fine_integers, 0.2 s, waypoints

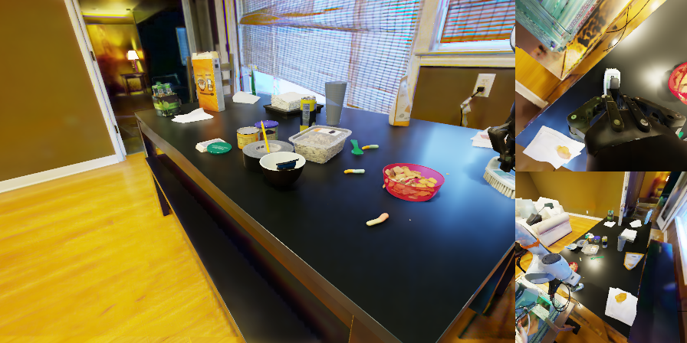R 214 -230 57, 1 0 -100, 70 71 0, 16. Camera 154 506 322, 73 -53 -44, -61 -79 -6
21377,-23007,5714,11928,28981,-6,1648

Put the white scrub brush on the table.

21328,-22895,6583,11952,29041,66,10
